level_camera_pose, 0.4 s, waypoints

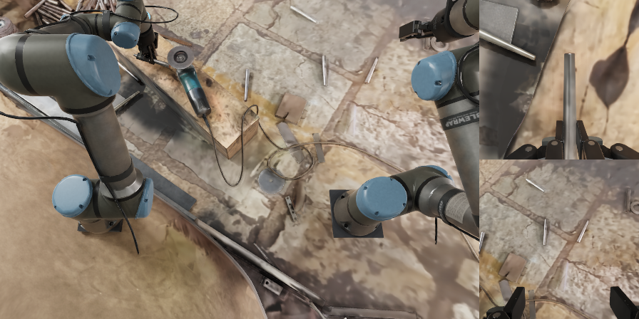R 463 662 585, 1 88 48, 100 0 -1, 88. L -328 1035 805, 0 100 -1, 34 1 94, 15. Camera 1213, 1 93 36, 100 -1 0
R616666396501588548600500499088 L418759451500600499534501594015

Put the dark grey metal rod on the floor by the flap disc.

L388757454500600500535500594000
